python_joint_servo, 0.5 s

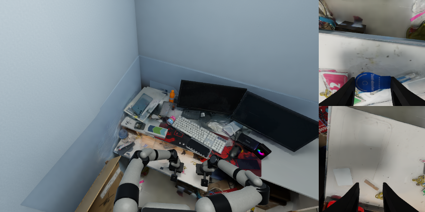R joints -62 63 -87 -96 -60 -39 -34, 326 -269 98, 0 -1 -100, 9 100 -1, 26. L joints -64 -6 -102 -59 -36 -29 -43, 357 -92 42, -2 -2 -100, 21 98 -2, 40. Camera -56 48 1259, 65 1 -76, 5 -100 3
right.servo_j([-1.083, 1.097, -1.525, -1.669, -1.040, -0.682, -0.596])
right.gripper.move(0.026)
left.servo_j([-1.114, -0.106, -1.782, -1.023, -0.633, -0.498, -0.759])
left.gripper.move(0.040)

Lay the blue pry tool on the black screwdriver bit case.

right.gripper.move(0.027)
left.servo_j([-1.211, 0.072, -1.798, -1.100, -0.604, -0.501, -0.699])
left.gripper.move(0.036)
